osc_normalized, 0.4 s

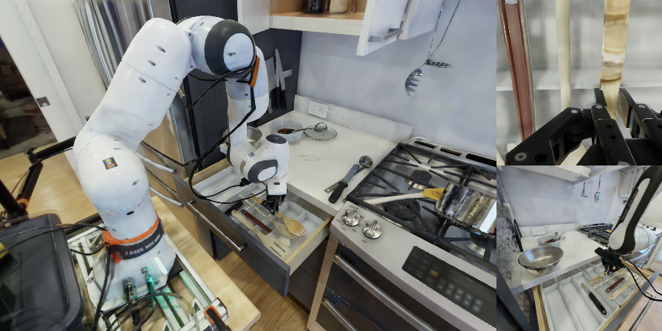R 484 -20 -92, 3 2 -100, 100 6 3, 19. Camera -41 -505 637, 52 63 -58, 76 -64 -2

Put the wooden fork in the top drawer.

[0.001, 0.002, -0.001, 0.000, 0.000, 0.000, 1.00]
